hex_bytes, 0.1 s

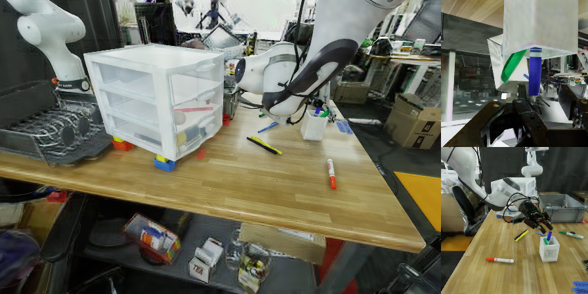R 346 278 730, 84 40 36, -40 2 92, 36. Camera 424, 1 55 84, 100 -2 0

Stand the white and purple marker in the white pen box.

76F7FC70D8057F17F8130
